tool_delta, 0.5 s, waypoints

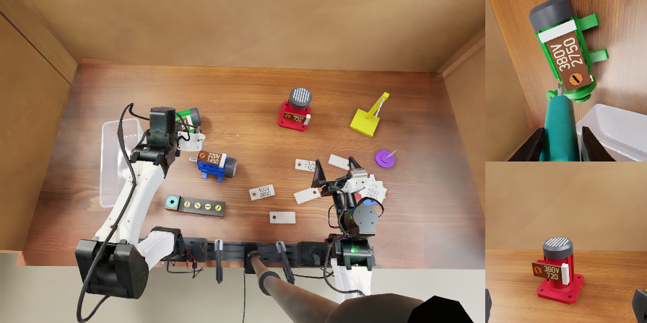R 256 705 270, -12 -3 99, 99 7 12, 95. L -229 735 386, -16 73 66, -13 65 -75, 22. Camera 930, -1 93 36, 100 1 0

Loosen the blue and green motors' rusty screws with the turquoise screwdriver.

R500500500500500500500 L493522525502494508478
